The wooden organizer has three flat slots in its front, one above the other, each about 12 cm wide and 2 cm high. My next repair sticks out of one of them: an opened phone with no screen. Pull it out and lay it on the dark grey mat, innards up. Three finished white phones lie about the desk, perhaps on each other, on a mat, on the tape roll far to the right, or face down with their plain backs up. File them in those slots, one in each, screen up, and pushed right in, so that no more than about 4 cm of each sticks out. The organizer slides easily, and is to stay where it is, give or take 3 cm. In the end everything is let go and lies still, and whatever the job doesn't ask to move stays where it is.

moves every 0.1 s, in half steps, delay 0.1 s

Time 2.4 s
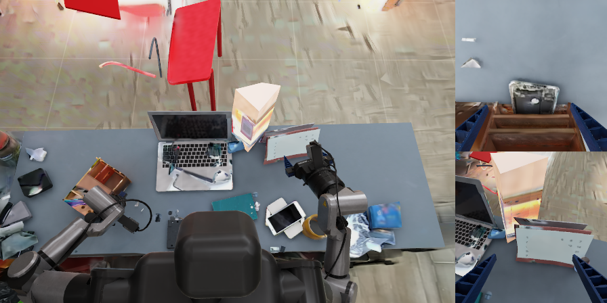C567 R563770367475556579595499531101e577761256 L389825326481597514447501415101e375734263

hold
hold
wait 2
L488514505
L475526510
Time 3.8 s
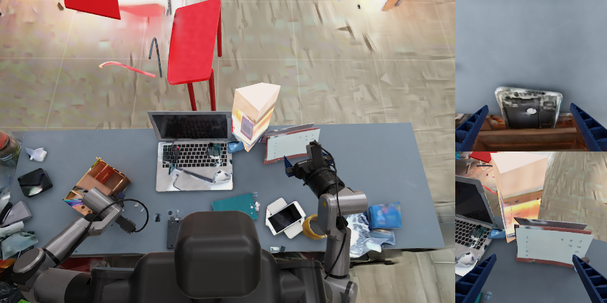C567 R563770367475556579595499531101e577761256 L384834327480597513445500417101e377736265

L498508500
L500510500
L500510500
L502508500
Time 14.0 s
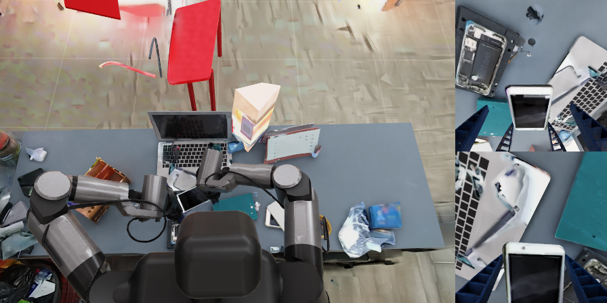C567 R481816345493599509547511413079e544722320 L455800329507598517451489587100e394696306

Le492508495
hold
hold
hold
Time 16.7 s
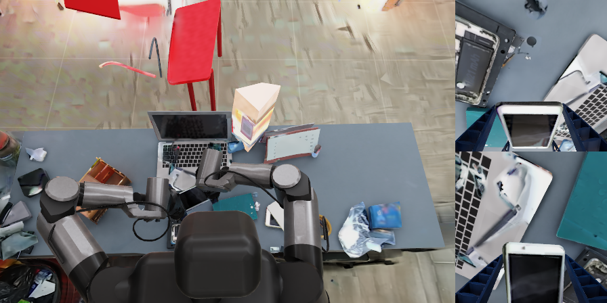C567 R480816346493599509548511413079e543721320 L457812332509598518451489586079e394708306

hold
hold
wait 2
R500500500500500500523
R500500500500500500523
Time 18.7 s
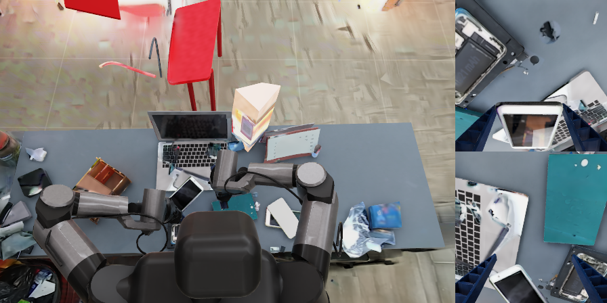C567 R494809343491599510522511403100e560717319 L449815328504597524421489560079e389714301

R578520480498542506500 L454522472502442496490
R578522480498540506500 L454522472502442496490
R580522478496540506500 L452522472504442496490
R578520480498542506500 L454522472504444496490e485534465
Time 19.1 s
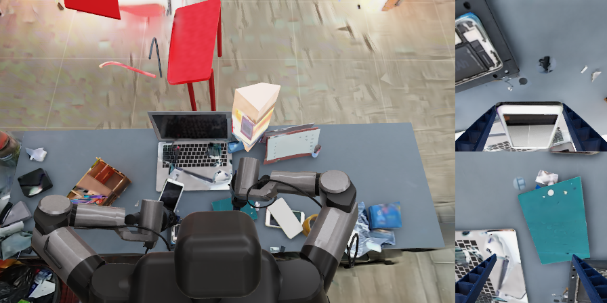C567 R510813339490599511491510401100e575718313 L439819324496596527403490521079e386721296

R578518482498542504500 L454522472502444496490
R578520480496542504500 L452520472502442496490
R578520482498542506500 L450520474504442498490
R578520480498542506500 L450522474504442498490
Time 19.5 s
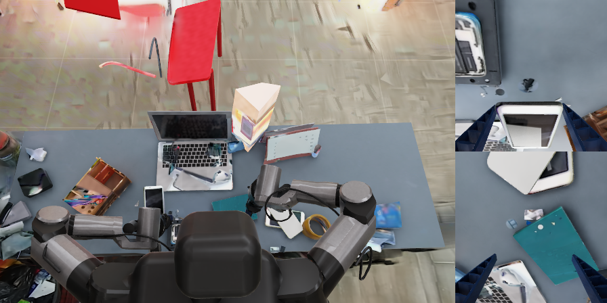C567 R525816336490599512461508408100e588717305 L430823319487595527403493478079e383726289

R578520480498542506500 L454522474504442496490
R578518480498542506500 L454522474504442496490
R580518480496542504500 L452522474502442496490e493506485
R572518482498538504500e536496451 L454520476502448498490e493500489
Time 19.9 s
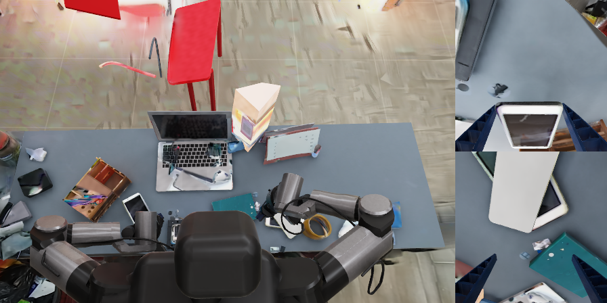C567 R541820332490599514434504425100e598716295 L421827314479595523421497439079e382730284

R563516485498534504500e530498454 L457516481502456500490
R551514486498528504500 L465518485502466500490
R543510491498522502500 L467522491502474500490
R529508494500514502500 L478520496500486500490
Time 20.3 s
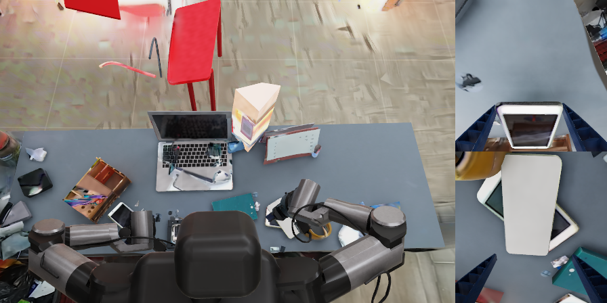C567 R553823330491599514419501441100e603715288 L414831311475595518442500419079e381731282

R516504497500510502500 L486514499
R508502497 L494506500e501492510
L498502498e501492510
hold
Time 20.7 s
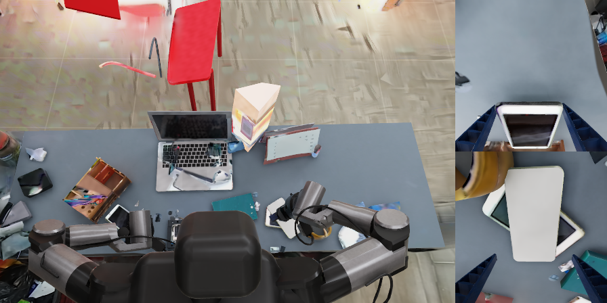C567 R556824329491598515416500446100e604714286 L412834311474595517445500416079e381731282

L494500498
L494502498
L496502498
L498500498
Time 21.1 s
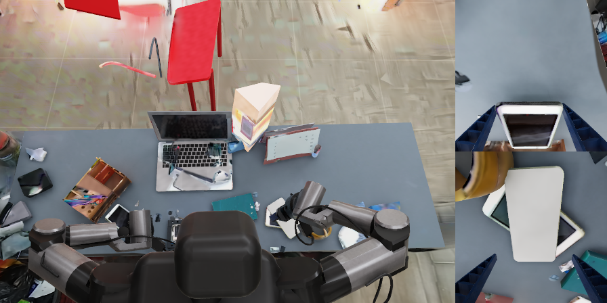C567 R556824329491598515416500446100e604714286 L412834311474595517445500416079e381730283

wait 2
R514510477496500494491 L489502507
R528522454495500488491 L479502514500500498490
R535530437493500485494 L464500525
R535530435491502485500 L457498531
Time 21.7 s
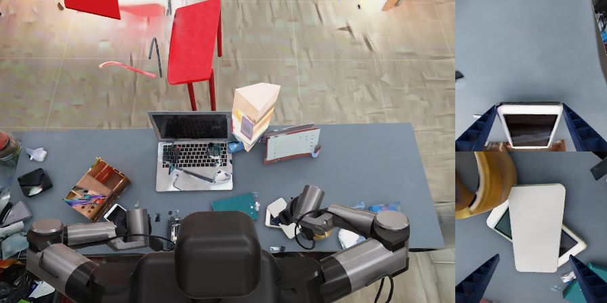C567 R559826324496599513416504447092e605715285 L409834312475595516445500416079e380729282

R524530454493502489500 L447498538
R510532473496500496500 L441498541
R503522488 L460498529
R501514492 L462498529
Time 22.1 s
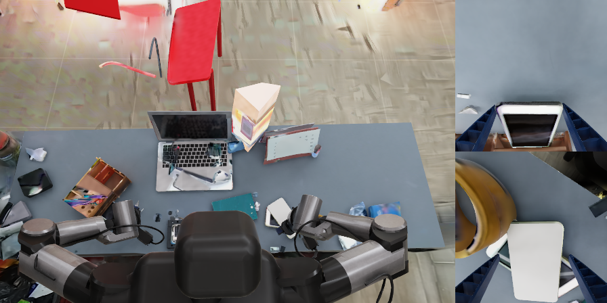C567 R564832317502599510415507447092e605717283 L399834318475595516445500416079e377724281

R500508498 L457500535
R500506496 L457496531
R500506496 L468498526
R498508496 L470500524
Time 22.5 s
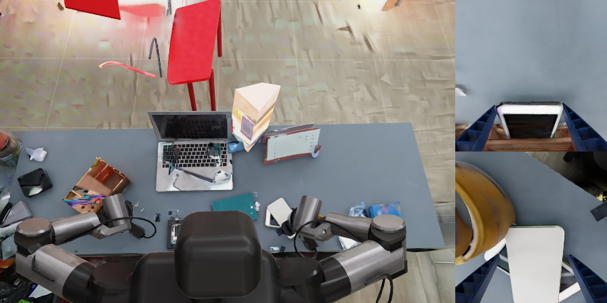C567 R564833316502599510415507447092e605718283 L391834323475595516445500416079e376722281

R498508498 L468498526
R498506498 L476500520
R500504498 L485498515
R500504496 L487498511
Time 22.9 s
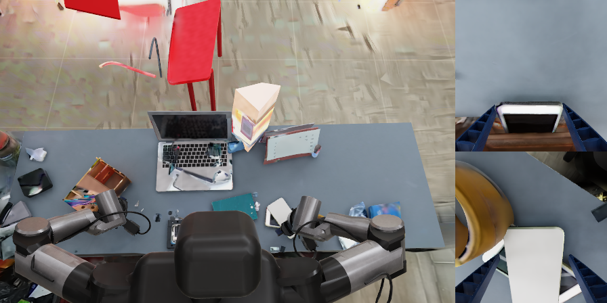C567 R564834316502599510415507447092e604719283 L386835327475595516445500416079e376721281

R500504496 L489500513
R500504496 L487502513
R500504498 L491502511
R498504498 L493502509
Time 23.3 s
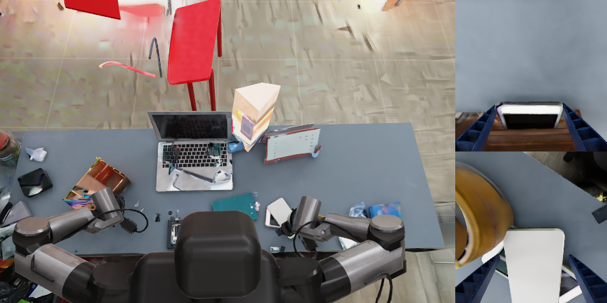C567 R564835316502599510415507447092e604719283 L383835328474595516445500416079e376720282

R498504500 L495502510
R500504500 L493502509
L497500508
R500502498500500500460 L502500504500500500523
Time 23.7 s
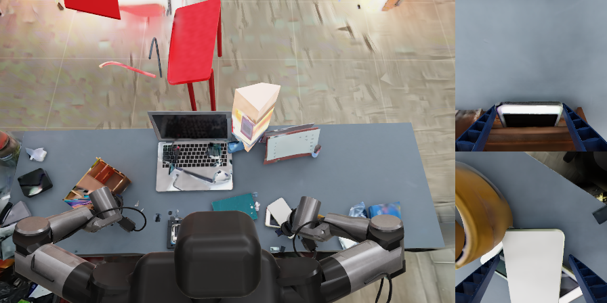C567 R564835316502599510415507447092e604720283 L382835330474595516446500416079e376720282

R500502498500500500460 L502500504500500500523
R500500500500500500460 L502500502500500500520
R498500498498500500460
R498502498498500500460 L504500502
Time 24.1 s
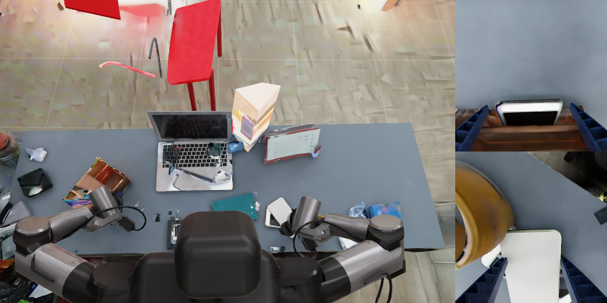C567 R564835316502599510415507447067e604720283 L381835330474595516446500416101e376720282

R500502500500500500460 L504500502
hold
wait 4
R496494500 L508492495
R492486499 L517482489
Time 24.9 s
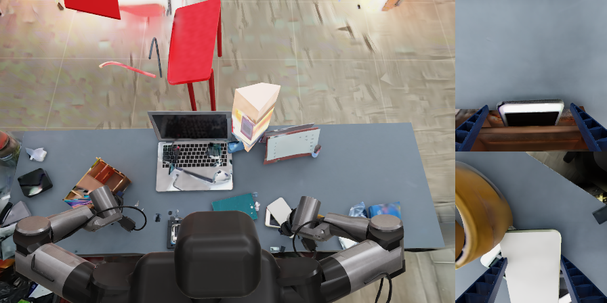C567 R564835316502600510415507447067e604720283 L382835330474595516446500416101e376720282

R486476503 L531466482
R483468509 L544454479
R483470511 L550458482
R485476511 L547466486
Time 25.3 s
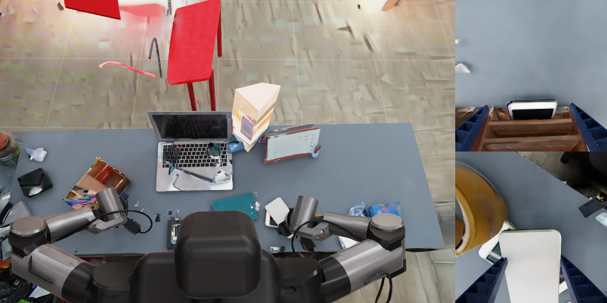C567 R561831315502600509415507447067e604718284 L390828326474595516446499416101e375717281

R491482509 L533478491
R493486507 L522486496
R500492506 L510494499
R500496506 L504498500
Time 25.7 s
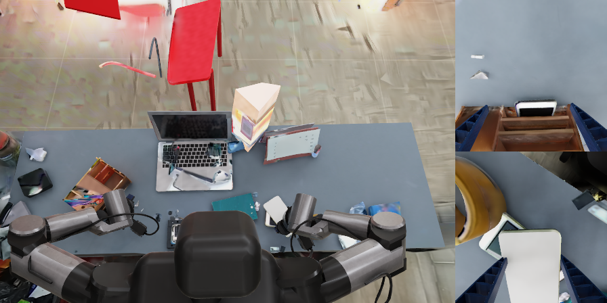C567 R559828316502600509415507447067e604717284 L396824324474595516446499416101e375717282

R500498506
R500498506
R500496506
R502498504
hold
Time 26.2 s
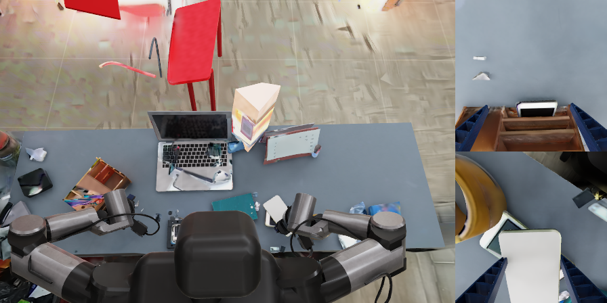C567 R559828317502600510415507447067e604717284 L396824324474595516445500416101e375716282

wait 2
R488492503506494506490 L516490499499500490500
R473484506511488513490 L532478499498500480500
R455476508517478519490 L550462500497498466500
R443470510522472524490 L566452499495498457500
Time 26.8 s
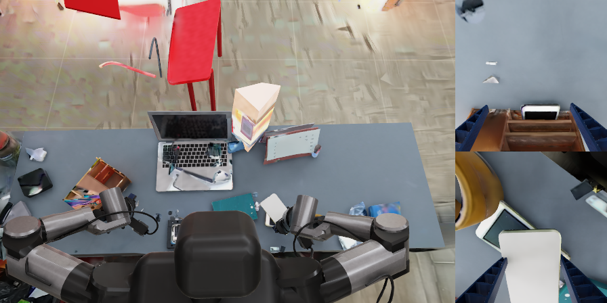C567 R555826318495599516419505442067e605715283 L401821323485598514446504416101e374712280

R435462511526470530490 L574442502496498452500
R429460508528468532490 L584438501494498445500
R429460510528466532490 L582434503494496445500
R427460508528466532490 L582436505494496445500
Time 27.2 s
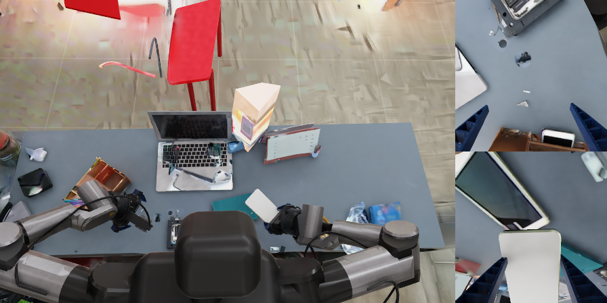C567 R540818322468590531434502425067e608712277 L419809322523597510451520415101e370703275

R431460511528468532490 L582438501492496445500
R431460509528466532490 L582438499492496445500
R429460512530466532490 L582438501492496445500
R429460512530468532490 L582440499492494445500
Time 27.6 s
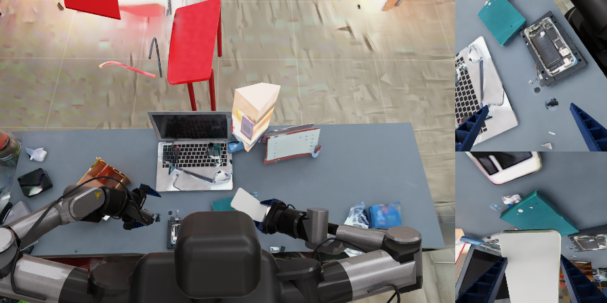C567 R525808325440571536454506411067e609713274 L437795322560580506463534413101e369701272

R427460512527468534490 L587440497490496443500
R427460512527466534490 L585440495490498443500e503568488
R426458516530466532490 L587438497490496443500e507580489
R426458516530466532490e463540557 L587438497490496443500
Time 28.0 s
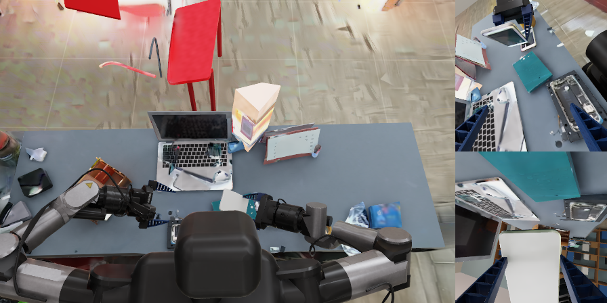C567 R510799327417546531474517405067e606722276 L455782322587550503480540411101e370711270

R431462513528468530490e457534563 L577444496492498449500
R439468513524472526490 L568450497494498455500
R451474510518478522490 L554460498495498463500
R459478507515482517490 L544468498496498470500
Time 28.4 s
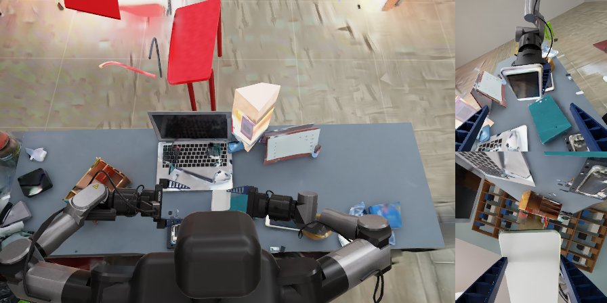C567 R498792329405525519488530405067e599729285 L469771321598520503494540409101e372724269

R474486504511488511490e473506534 L530480500498500480500
R482490501507492507490e480496530 L520488500497500488500
R492498497 L508494501498500494500e506518494
R494498498 L502496500e505512492
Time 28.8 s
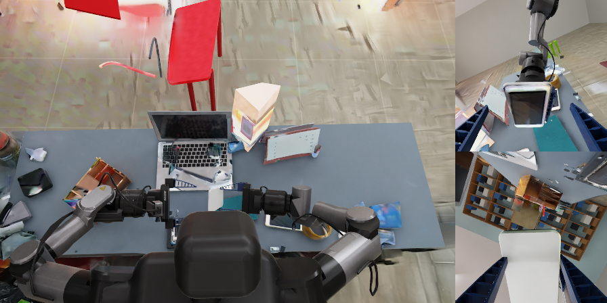C567 R492789331402515512494537407067e594731292 L476767321600505503501539408101e376732269

hold
hold
hold
hold
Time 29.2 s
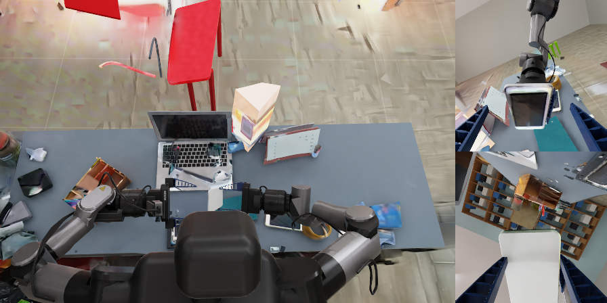C567 R492789331402515512495537407067e593731292 L476766321600504503501539408101e376733268

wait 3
L520502502
L536502501502502502500
L540500499
L522498500
L518500499
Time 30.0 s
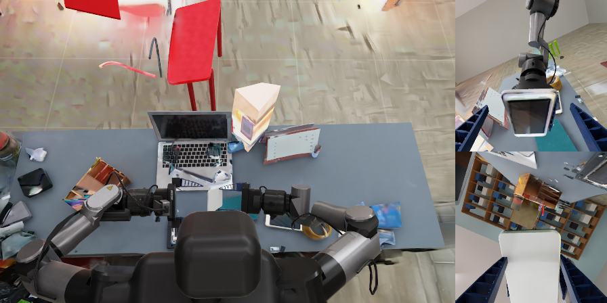C567 R492789331402515511495537407067e593731292 L482767322600505502500539408101e378735270

L520500500
L520498498500502502500
L516500497
L514500499
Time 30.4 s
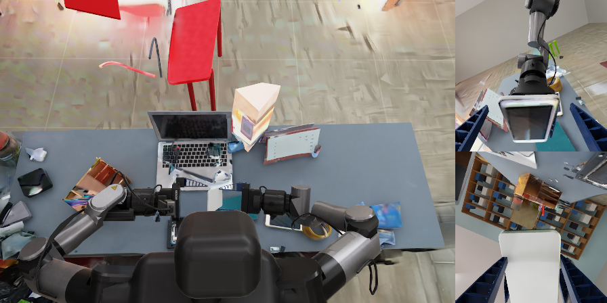C567 R492789331402515511495537407067e593731292 L485767322600506502500539408101e379736272

L514500499
L512500499
L512500499
L510500499
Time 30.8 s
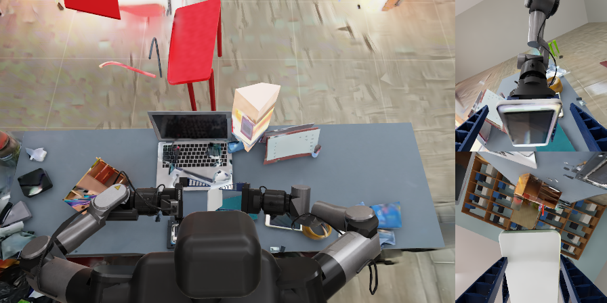C567 R492789331402515511495537407067e593731292 L487767322600506502499539408101e379736273

L508498499500500500460
L504500498500500500460
L502500498500500500460
L500500500500500500460
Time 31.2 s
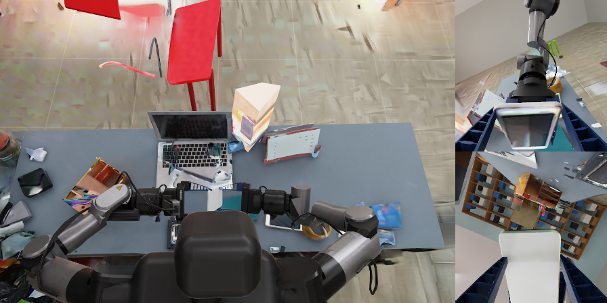C567 R492789331402514512494537407067e593731292 L488767322600506502499539408076e380737273

L500500500500500500460
L500500500500500500460
L500500500
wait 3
R500500500500500500535
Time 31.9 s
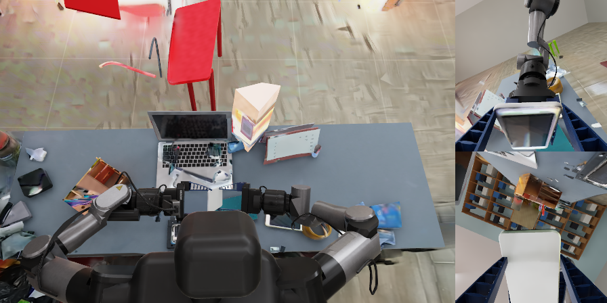C567 R492789331402514512494537407067e593731292 L488767322600506502499539408076e380737273

R500500500500500500535
R502500502500502500529
R502502502500502500509
R502502504
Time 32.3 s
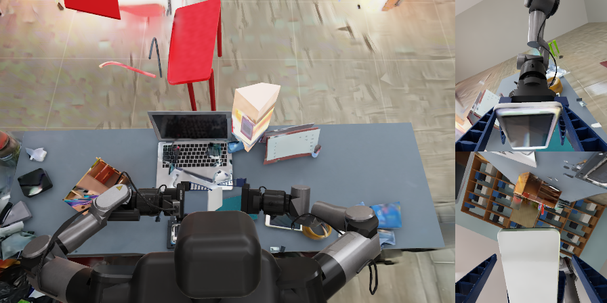C567 R491789330402514511495537407100e593731292 L488767322600506502499539408076e380737273

R502502504
hold
R516498499
R532496497
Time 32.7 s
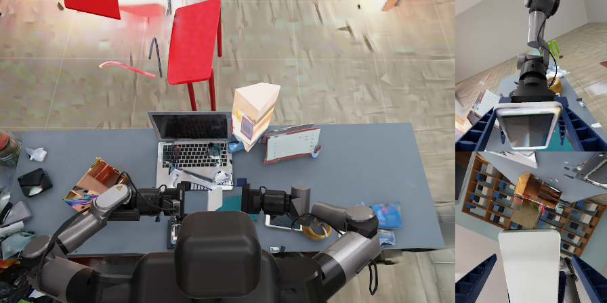C567 R492789330402514512494537407100e593732292 L488767322600506502499539408076e380737273

R553500486497502492500 L486512497503500510490
R562506475495504484500 L470524494504502520490
R550522458491508467500 L451540490505502535490
R531534442486510455500e540418481 L437552489506502545490
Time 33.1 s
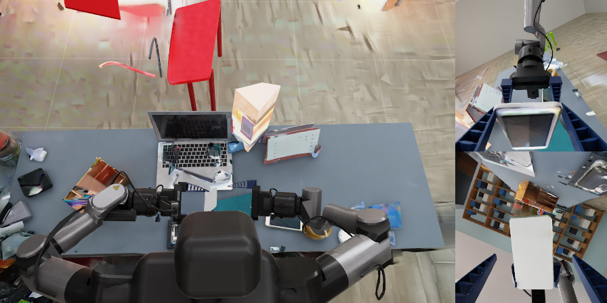C567 R502790327404524514495535407100e599724288 L484771321599516502495540409076e377731273

R525530442486510453500e529418490 L423560486508502553490
R528530452486508453500 L417566483508502557490
R536530471486510453500 L415566483509502559490
R543530487488510451500 L415566483509502559490
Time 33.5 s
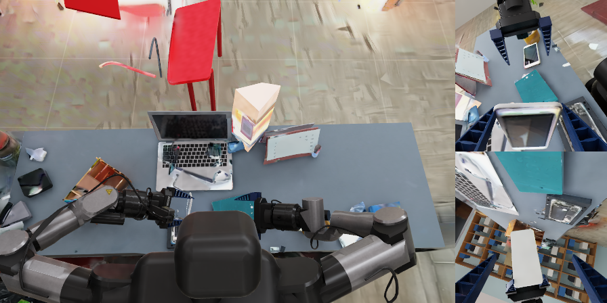C567 R509798318420557517498526403100e604709287 L468784319585553503479539410076e371714273

R550530506488508451500 L415564485509504559490e496446502
R555528520488508451500 L415562485510504557490e500466504
R560530531488508449500 L415562487512504557490
R566536527484510447500 L415564483510504557490
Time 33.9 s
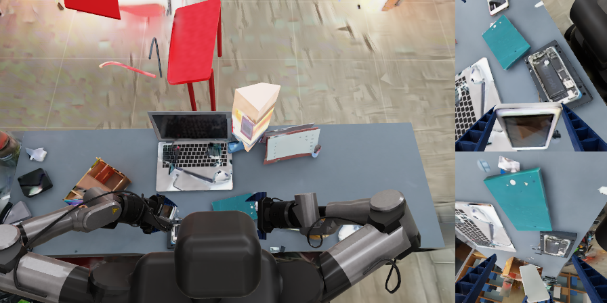C567 R520805319445582516497517402100e600698295 L449798316555583506463531413076e370704275

R564536527484510447500 L417562485510504557490
R560532533488510451500 L421562484508504557490
R556536527488510451500e456528545 L423562484508504557490
R557542521488510451500e452546542 L423564482508504557490
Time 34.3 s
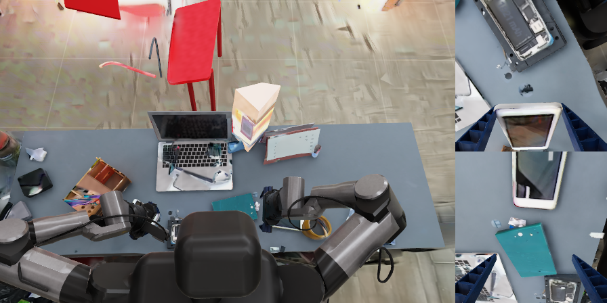C567 R534813325482598509493508401100e591696305 L430811313514598512451517414076e372708279

R542544507487510459500 L431560480504504548490
R538544499489508461500 L437554481503504542490e527572516
R531538494490506469500e462554521 L451546488503502532490e523556510
R525534490492506475500e477560508 L467540491502500520490
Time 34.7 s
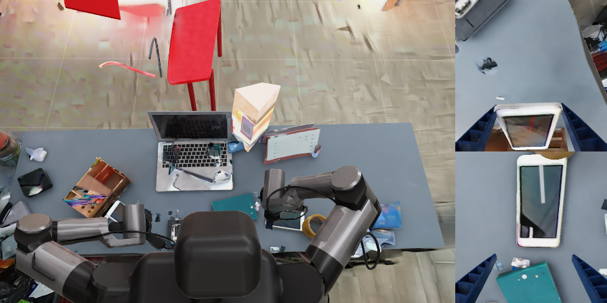C567 R544821326513599501488502401100e581705313 L415822311480597516446503416076e377720284

R513526489495506486500 L480526498501500510490
R507518493497502490500 L490518499
R504508498 L498510500
R502502498e507516493 L500504498e502494506
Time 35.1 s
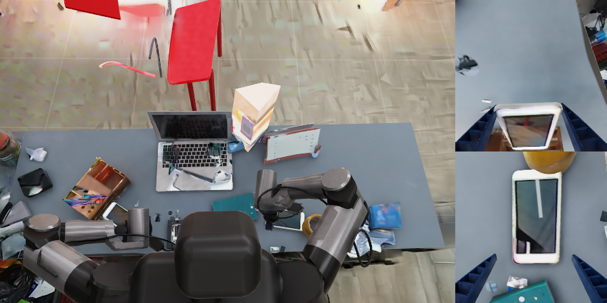C567 R547825325524597497486501401100e578712314 L411827311474595517446500416076e380725285

Re511514491 Le502494506
hold
hold
hold
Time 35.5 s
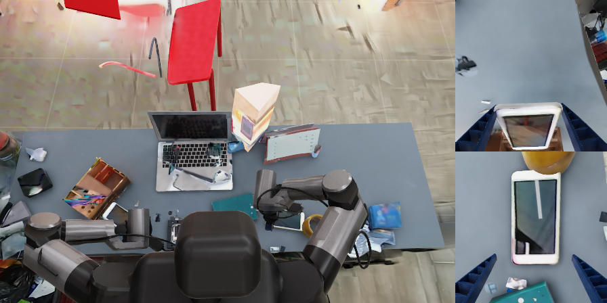C567 R547826325524597497485500401100e578714313 L411827311474595517446500416076e380724285

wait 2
R498524498 L490504505
R498546498 L481508511
R498546494 L462504519
R500534496e503544484 L456500525
R500522498e509538483 L443498536
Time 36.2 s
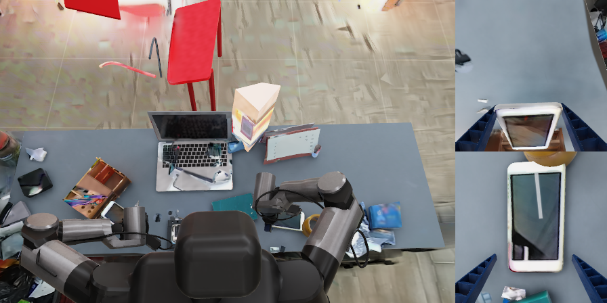C567 R547832325524597497486501401100e576719313 L407828313474595517445500416076e378723284

R498514494 L438498543
R498506496 L455496531
R498504500 L457496531
R498506500 L453498534
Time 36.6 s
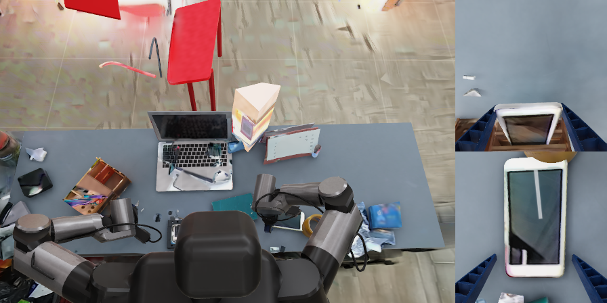C567 R547835325524597497485500401100e577723311 L398828319474595517446500416076e376718283

R498504500 L453494530
R498504500 L464496525
R498504500 L468498524
R498504500e505512492 L466496525
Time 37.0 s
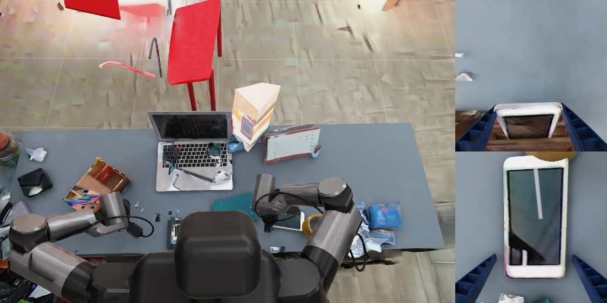C567 R547836325524597497485500401100e577724311 L390828324474595516445500416076e375716282

R498504500e505512492 L472498522
R500504498 L481498515
L485498513
R500502500 L485500513
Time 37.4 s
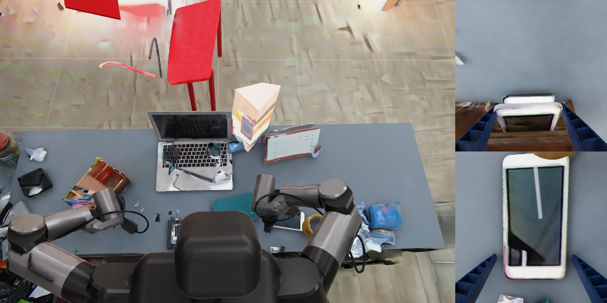C567 R547836325524597497485500401100e577725310 L386829327474595517446500416076e375715282

L485498513
R498502500 L487498509
L487500509
R498502500 L487500509
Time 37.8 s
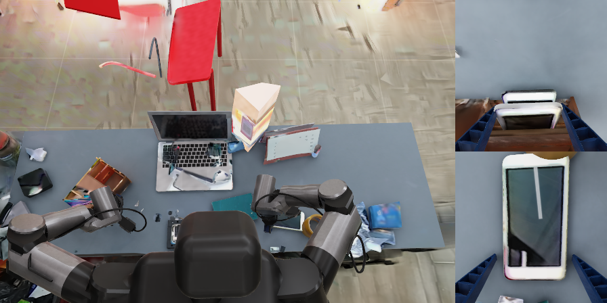C567 R547837325524597497485500401100e577725310 L383829328474595517446500416076e375714282

R500504500 L489500509
L493500507
R500502500500498500460 L496498506500500498526
R500500500500498500460 L500498504500500498526
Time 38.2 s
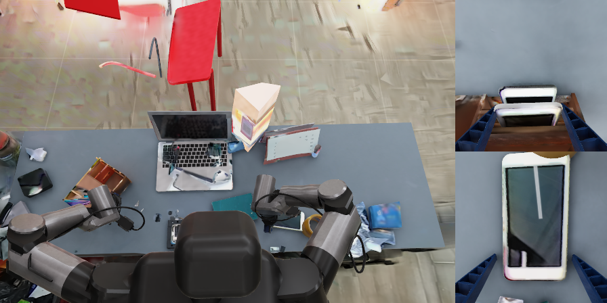C567 R547837325524597497486500401093e577726310 L382829329474595517446500416078e375714282

R500500498500500500460 L496498504502500500522
R500500498500500500460 L498498502500500500505
R500500498500500500460
R502500500500500500460
